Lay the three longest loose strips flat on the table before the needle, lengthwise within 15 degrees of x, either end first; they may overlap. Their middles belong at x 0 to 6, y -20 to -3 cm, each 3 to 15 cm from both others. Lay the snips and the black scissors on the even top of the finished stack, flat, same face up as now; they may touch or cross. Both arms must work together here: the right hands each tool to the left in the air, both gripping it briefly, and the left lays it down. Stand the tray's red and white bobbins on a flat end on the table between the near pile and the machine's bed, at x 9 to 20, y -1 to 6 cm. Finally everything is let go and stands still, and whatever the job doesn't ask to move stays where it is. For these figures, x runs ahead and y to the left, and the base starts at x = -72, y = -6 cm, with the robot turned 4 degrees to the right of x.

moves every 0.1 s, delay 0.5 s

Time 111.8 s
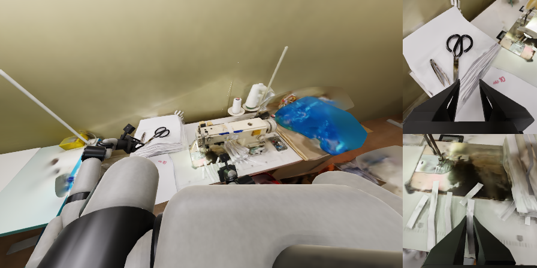C548 R528665325476575562594501535013e571608221 L410632350543568559580501439039e427590240

R500495499
R501491499
R507483500
R512480499498500499500
R523486501496499499500
R529493504495498500500
R531497505496499499500
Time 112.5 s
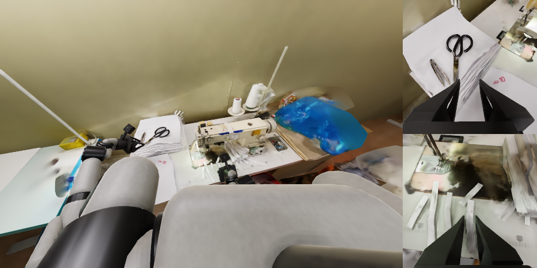C548 R528663326476574563594501535021e572608221 L410632350543568559580501439039e427590240

R527496506496498500500
R529498505495498500500
R534497508495498499500
R519497504497498500500
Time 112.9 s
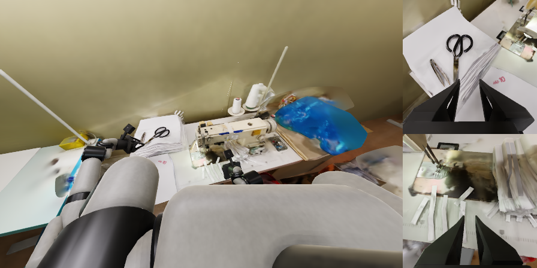C548 R535658326477576560594501535021e574607221 L410632350543568559580501439039e427590240

R520498504497499500500
R525500504495498501500
R536500506494498499500e525490514
R522499505496499499500e519491511
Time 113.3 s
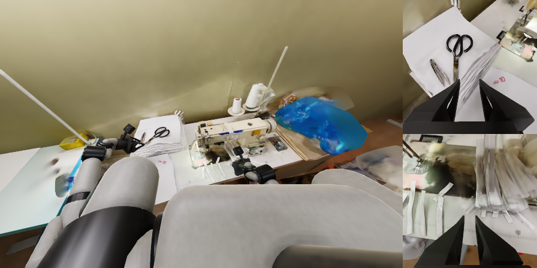C548 R551658330477580555593502536021e581606224 L410632350543568559580501439039e427590240

R522500503496499499500
R527500503496499500500
R538502502494499498500
R521499502496499499500
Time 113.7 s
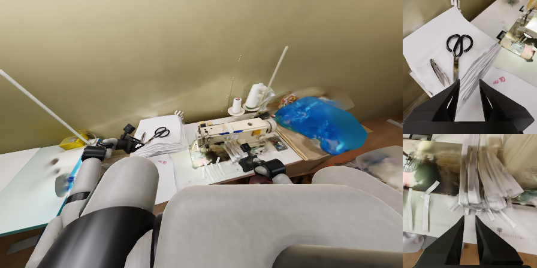C548 R561657333476583551592504538021e587604228 L410632350543568559580501439039e427590240

R521499498497499499500
R528500495497499500500
R538501494496500498500
R519502494
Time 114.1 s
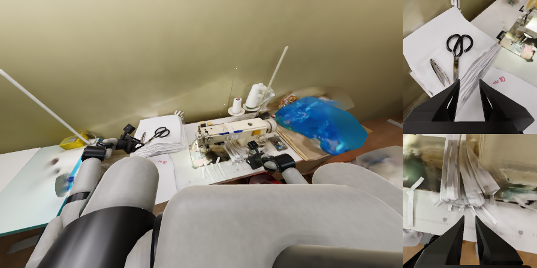C548 R571657335476585547592504539021e593601231 L410632350543568559580501439039e427590240

R518501493e513488496
R526500490498499501500e515486493
R538501488497500498500
R520502492
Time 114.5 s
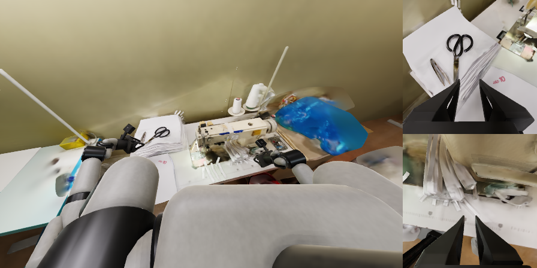C548 R583655335478587544592503539021e599597233 L410632350543568559580501439039e427590240

R519502491498500500500
R526500490497499500500
R537500489497500498500
R520501492
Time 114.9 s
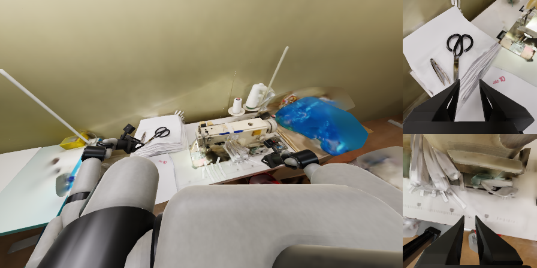C548 R594655333479588543592503539021e604593231 L410632350543568559580501439039e427590240

R519502491
R525500491498499501500
R537499489497500498500
R520500493
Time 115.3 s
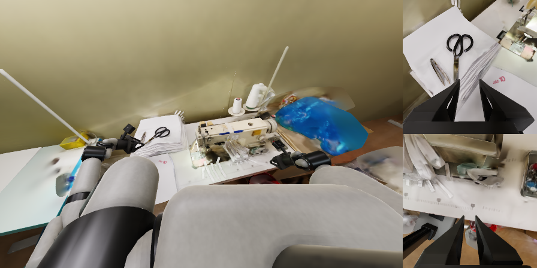C548 R606654331481589541592502539021e607589230 L410632350543568559580501439039e427590240

R519501492498500500500
R526501490498500500500
R537499489497501499500
R521500493
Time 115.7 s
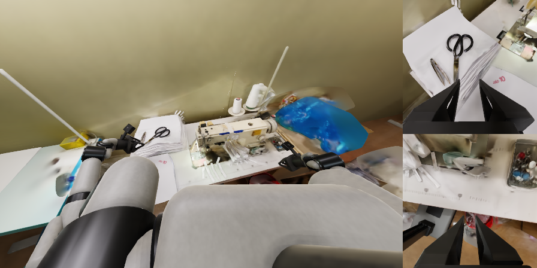C548 R617654328481590539592502539021e610586228 L410632350543568559580501439039e427590240

R519500490498500499500
R524501484
R533502479497501498500
R519503485497500499500
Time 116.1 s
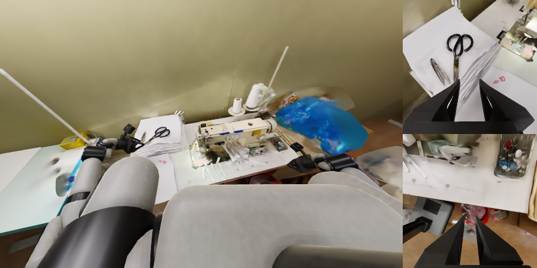C548 R628654325482591537592502539021e612583227 L410632350543568559580501439039e427590240

R515502485498500500500
R521501480498500499500
R529503473496501498500
R516505480497500500500e495504494
